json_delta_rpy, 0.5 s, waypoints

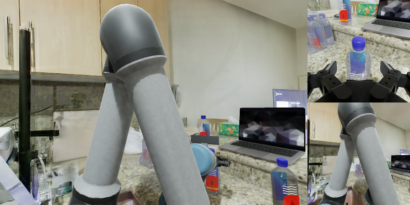R 523 -56 147, 91 21 -35, 23 -97 0, 85. Camera -89 -277 383, 77 64 2, 64 -77 -4

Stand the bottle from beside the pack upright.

{"arm": {"position": {"x": -8.3, "y": -2.0, "z": 10.1}, "rotation": {"roll": -0.1, "pitch": -0.1, "yaw": 0.0}}}
